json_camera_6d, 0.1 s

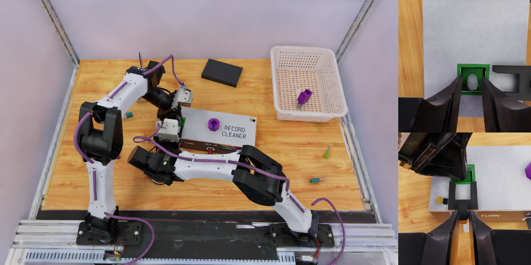R -87 16 976, 15 -69 71, 99 14 -8, 12. L -73 -50 1035, 70 45 55, -16 86 -49, 25. Camera 974, 0 -50 -87
{"right": {"position": [-0.087, 0.016, 0.976], "rotation": [0.043, -0.709, -0.703, 0.987, 0.138, -0.079], "gripper": 0.012}, "left": {"position": [-0.073, -0.050, 1.035], "rotation": [0.693, -0.255, -0.674, -0.160, 0.857, -0.489], "gripper": 0.025}}

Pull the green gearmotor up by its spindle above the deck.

{"right": {"position": [-0.087, 0.016, 0.976], "rotation": [0.043, -0.711, -0.702, 0.987, 0.138, -0.079], "gripper": 0.000}, "left": {"position": [-0.069, -0.049, 1.035], "rotation": [0.702, -0.259, -0.664, -0.152, 0.856, -0.495], "gripper": 0.026}}
